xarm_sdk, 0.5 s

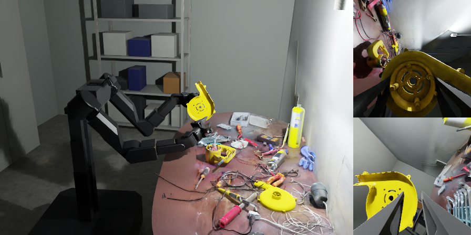R 747 10 194, 54 75 39, 48 11 -87, 36. L 706 91 254, 62 -78 -1, 0 -2 100, 84. Base. Camera 735 -1747 852, -9 94 -34, 100 9 0
right.set_servo_cartesian([747.4, 9.7, 194.5, -65.9, -17.7, -43.4])
right.set_gripper_position(307)
left.set_servo_cartesian([706.0, 91.4, 253.5, 90.7, -0.5, 38.5])
left.set_gripper_position(713)
base.move(0.0, 0.0, 0.0)

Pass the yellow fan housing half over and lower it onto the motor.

right.set_servo_cartesian([738.3, 41.0, 185.4, -66.7, -18.1, -43.6])
right.set_gripper_position(305)
left.set_gripper_position(372)
